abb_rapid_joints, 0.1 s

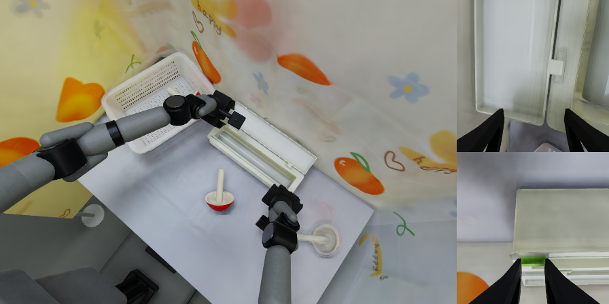R joints -58 52 -73 -81 -83 -19 -21, 546 -286 91, 59 -2 -80, 5 100 1, 20. L joints -49 1 -39 -49 -29 20 -53, 651 18 99, 35 -26 -90, -94 -4 -35, 54. Camera 347 -201 897, 24 17 -96, 58 -82 0
T_ROB_R: MoveAbsJ [-57.6,52.3,-73.0,-80.7,-83.2,-19.2,-21.0], vmax, fine, tool0;
T_ROB_R: g_MoveTo 20.0;
T_ROB_L: MoveAbsJ [-49.1,0.9,-39.2,-48.9,-28.9,20.0,-53.0], vmax, fine, tool0;
T_ROB_L: g_MoveTo 53.9;

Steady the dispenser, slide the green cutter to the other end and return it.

T_ROB_R: MoveAbsJ [-57.7,52.6,-73.0,-80.6,-82.8,-19.6,-21.5], vmax, fine, tool0;
T_ROB_R: g_MoveTo 12.5;
T_ROB_L: MoveAbsJ [-49.2,0.0,-38.4,-47.2,-29.7,19.5,-54.2], vmax, fine, tool0;
T_ROB_L: g_MoveTo 55.3;
